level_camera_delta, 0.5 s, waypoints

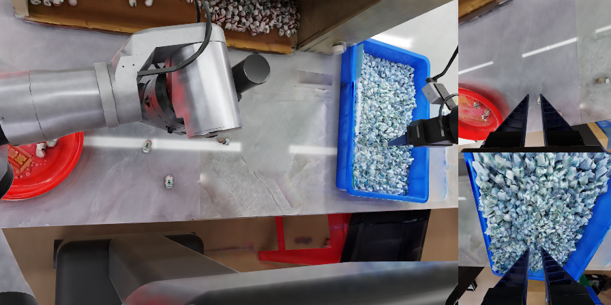R 697 635 113, -5 100 0, 100 5 5, 25. L 135 671 129, 0 100 6, 97 2 -25, 25. Camera 715, 40 91 10, 92 -40 0

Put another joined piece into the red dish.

R479485502500500506501 L506503466494508500501
